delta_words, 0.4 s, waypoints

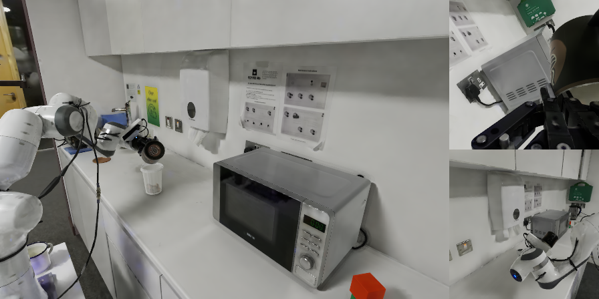R -303 363 1062, 79 -3 -61, -53 47 -71, 7. Camera 577, 1 32 95, 100 -2 0

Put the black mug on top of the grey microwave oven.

R right 42 up 79 near 52 tipaway 32 cw 1 tipleft 14 close 7
